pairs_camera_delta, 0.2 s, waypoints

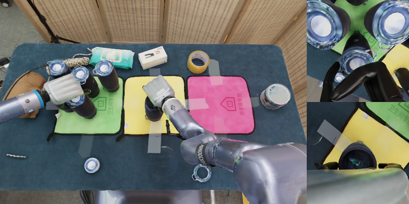R 7 -4 739, -11 41 90, -58 -77 28, 77, tips -11 84 131, -20 147 143, -27 81 91, -40 84 74, -56 80 64. L -290 -14 739, 9 45 89, 82 -53 19, 78, tips 21 80 134, 33 144 144, 34 79 85, 49 83 74, 61 81 59. Camera 865, 0 -35 -94

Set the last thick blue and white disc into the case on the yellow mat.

R: position x=+3 y=-4 z=-23 rotation rx=-1.0 ry=+0.2 rz=+0.2 grip=+7 thumb thumb_x=+0 thumb_y=+1 thumb_z=-1 index index_x=+0 index_y=+0 index_z=+0 | L: position x=-1 y=-5 z=-25 rotation rx=-0.3 ry=-0.4 rz=-0.1 grip=+8 thumb thumb_x=+0 thumb_y=+0 thumb_z=+0 index index_x=+0 index_y=+0 index_z=+0
